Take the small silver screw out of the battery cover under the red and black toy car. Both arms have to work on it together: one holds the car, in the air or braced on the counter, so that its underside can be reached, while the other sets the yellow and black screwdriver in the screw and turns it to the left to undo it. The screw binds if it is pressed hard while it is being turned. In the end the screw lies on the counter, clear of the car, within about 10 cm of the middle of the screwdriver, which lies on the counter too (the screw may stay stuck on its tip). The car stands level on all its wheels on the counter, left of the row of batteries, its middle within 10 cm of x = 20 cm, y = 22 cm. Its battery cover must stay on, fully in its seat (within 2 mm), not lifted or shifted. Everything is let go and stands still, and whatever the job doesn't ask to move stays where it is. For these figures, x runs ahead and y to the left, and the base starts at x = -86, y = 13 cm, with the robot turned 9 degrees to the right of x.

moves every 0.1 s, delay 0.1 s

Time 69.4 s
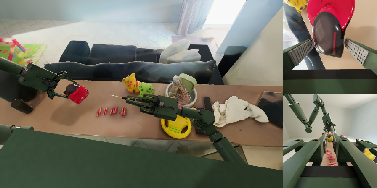C557 R482624321403500525525500597014e597638232 L402644347540589522456539419084e358621280 E508557

L512493497496497492490
L510494497497498493490
L510494498496498493490
L511493497495498492490
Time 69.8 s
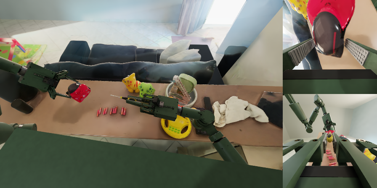C557 R482624321403500525525500597014e597638232 L407641346549585518464539415084e360622281 E508557

L512493497496498492490
L510494498496498493490
L510494498496497493490
L512493497496497492490
